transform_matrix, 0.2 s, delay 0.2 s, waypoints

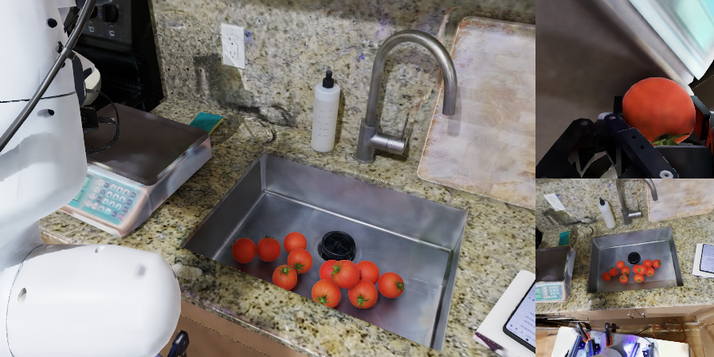R 378 539 263, 17 38 -91, -77 62 12, 60. Camera -92 -307 825, 66 41 -63, 53 -85 0
matrix: -0.612 -0.773 0.168 0.378 -0.684 0.624 0.377 0.539 -0.396 0.116 -0.911 0.263; gripper: 0.060

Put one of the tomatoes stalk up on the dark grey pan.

matrix: -0.612 -0.771 0.179 0.383 -0.678 0.627 0.383 0.548 -0.408 0.113 -0.906 0.260; gripper: 0.020
